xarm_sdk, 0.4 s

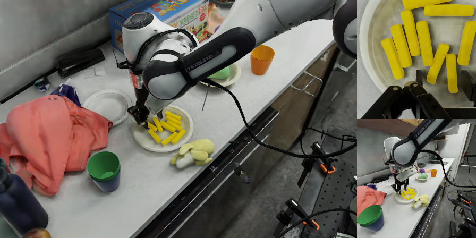R 661 94 17, -3 -1 -100, 27 96 -1, 52. Camera 247 611 802, 34 -55 -77, -86 -52 -1
arm.set_servo_cartesian([660.7, 93.8, 17.0, -179.3, -1.3, 164.4])
arm.set_gripper_position(504)

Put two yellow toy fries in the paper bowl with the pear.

arm.set_servo_cartesian([660.1, 95.2, 14.4, -180.1, -0.1, 162.9])
arm.set_gripper_position(514)
